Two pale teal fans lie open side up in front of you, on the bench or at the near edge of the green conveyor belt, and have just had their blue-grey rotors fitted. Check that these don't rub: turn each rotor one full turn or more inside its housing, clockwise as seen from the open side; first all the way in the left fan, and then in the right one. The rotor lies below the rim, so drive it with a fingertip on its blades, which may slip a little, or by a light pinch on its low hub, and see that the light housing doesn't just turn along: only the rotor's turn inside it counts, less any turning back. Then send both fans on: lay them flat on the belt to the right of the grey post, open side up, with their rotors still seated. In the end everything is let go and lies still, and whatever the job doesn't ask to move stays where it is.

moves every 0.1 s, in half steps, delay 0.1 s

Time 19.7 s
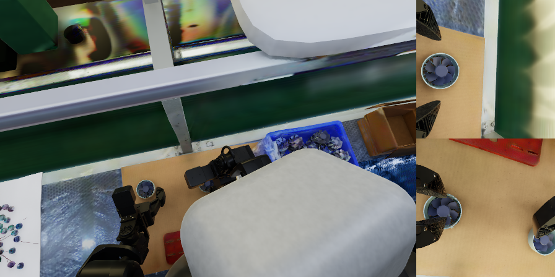C571 R500703277474595484446500584032e592646266 L445702273484577562597500525093e459633154

R508500512515400486500 Le454488495
R505500517518400489500 L498502498
R506502513520398492500e474438585
R502500511520398494500e465434579
R504498513521398498500 Le470490498
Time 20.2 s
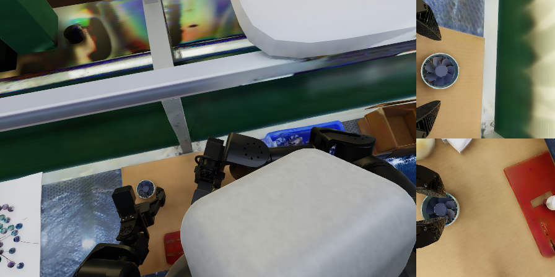C571 R501703277499599486400499504032e587633286 L445702273484577562597500525093e455632154

R502500513520400502500 Le468490498
R502500511519400506500
R500500510517400507500
R502500511513422507500
R500500512509442506500
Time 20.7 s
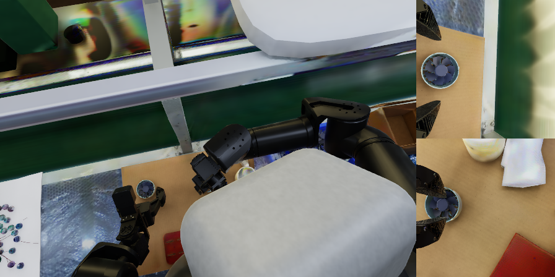C571 R501703278498600501434499425032e579621297 L445702273484577562597500525093e452631154

R501500506506470503500 Le482494499
R501500506502494500500 Le484494499
hold
hold
hold
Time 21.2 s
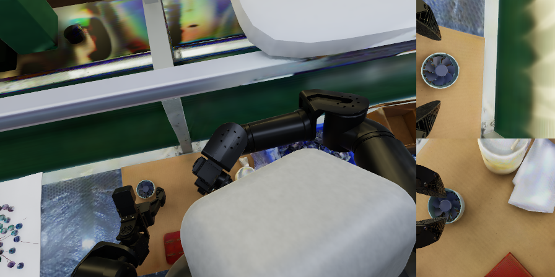C571 R501703278496600502444500417032e577618299 L445702273484577562597500526093e450630154

hold
R499506504
R499512506
R499514504
R500514500
R499510496500498500489
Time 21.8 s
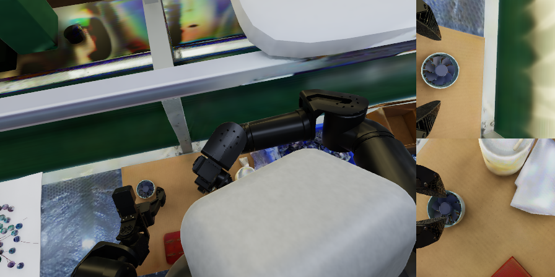C571 R501705280496600502444500417032e577618299 L445702273484577562597500526093e450630154

R499508496500500500489
R499504496498512498491
R500504498498524498500
R502504498495548495500
R505504497491568492500
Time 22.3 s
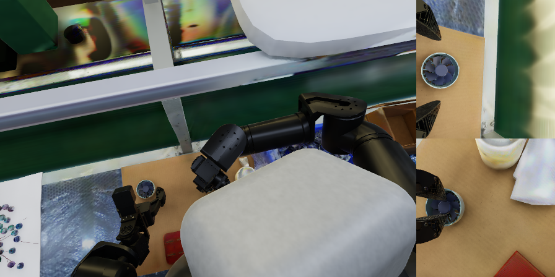C571 R500706280499600501429500430023e579622296 L445702273484577562597500526093e450630154

R505504495487578492500e529550463
R505504493485580493500e530550459
R504504491484582497500
R504504491484582497500
R504504491484580499500
